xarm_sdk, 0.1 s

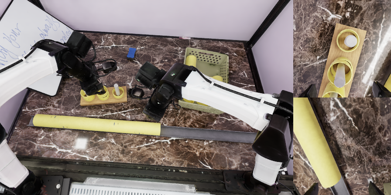R 256 -37 118, 5 19 -98, 90 -43 -3, 64. L 373 180 121, 13 -32 -94, -93 -38 0, 73. Camera 0 5 724, 45 -3 -89, -2 -100 2
right.set_servo_cartesian([256.1, -37.3, 117.8, -178.0, -11.2, 63.9])
right.set_gripper_position(593)
left.set_servo_cartesian([372.8, 180.0, 121.2, 179.9, -19.9, -67.6])
left.set_gripper_position(668)

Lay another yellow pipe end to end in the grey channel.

right.set_servo_cartesian([272.8, -68.2, 139.3, -175.9, -11.7, 53.9])
right.set_gripper_position(603)
left.set_servo_cartesian([357.8, 162.2, 153.9, 178.6, -29.4, -67.9])
left.set_gripper_position(673)
